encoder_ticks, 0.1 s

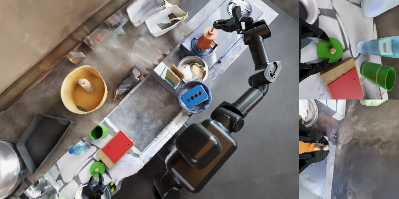R joints 40 -82 -51 -63 -53 32 51, 434 -750 408, 77 8 -64, 11 -99 0, 14. L joints 56 51 51 -103 34 28 -45, 296 578 205, 59 -24 -77, -37 -93 0, 47. Camera 245 97 1472, 13 -13 -98, -71 -70 0
2502,1116,1464,1337,1448,2414,2623,14,2688,2627,2632,873,2438,2367,1537,47

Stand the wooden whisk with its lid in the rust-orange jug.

2502,1116,1464,1336,1449,2416,2622,0,2688,2627,2632,873,2438,2367,1537,47
